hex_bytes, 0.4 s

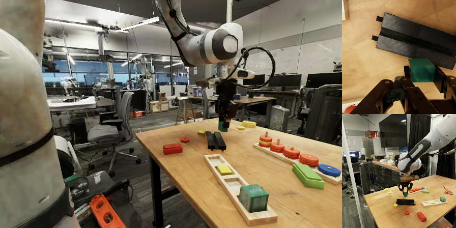R 204 161 533, -2 100 -2, -13 1 99, 32. Camera 237, -1 21 98, 100 3 0

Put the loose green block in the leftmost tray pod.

9526157DD80A80B80DFFD
